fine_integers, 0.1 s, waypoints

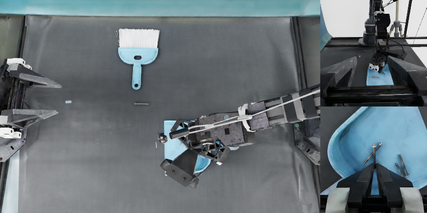R -46 -101 14, 0 -1 -100, 53 85 -1, 2. L -1 206 287, 0 -100 2, -100 0 1, 48. Camera -171 -11 815, 28 1 -96, 1 -100 -1
-4573,-10113,1431,8587,30147,-198,203,-131,20585,28703,12030,-11840,12090,4778

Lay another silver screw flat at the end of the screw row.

-4352,-9910,3559,8447,30183,-117,0,-147,20536,28728,12128,-11895,11997,4830
